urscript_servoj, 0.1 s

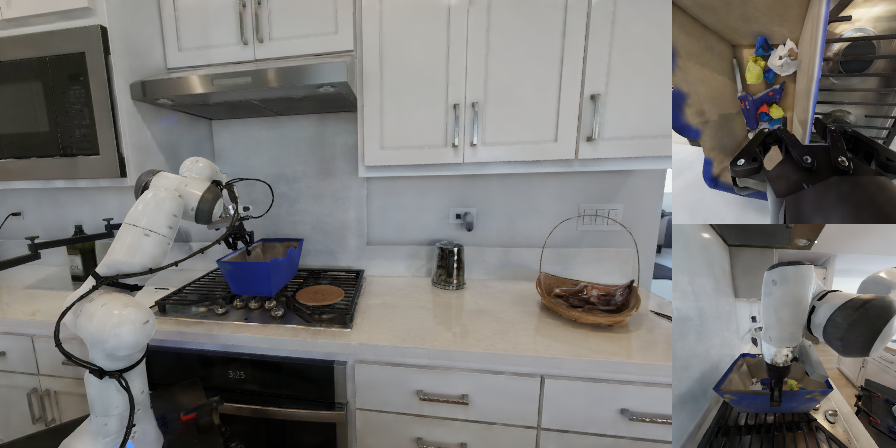R joints 22 32 41 -81 -34 106 23, 462 535 173, 19 -8 -98, -67 71 -19, 48. Camera 51 -812 519, 54 82 -17, 83 -55 -3
servoj([0.3872, 0.5636, 0.7227, -1.4115, -0.5940, 1.8485, 0.4037])
rq_move(115)

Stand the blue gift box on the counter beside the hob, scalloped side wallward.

servoj([0.3873, 0.5601, 0.7244, -1.4152, -0.5937, 1.8639, 0.4145])
rq_move(126)
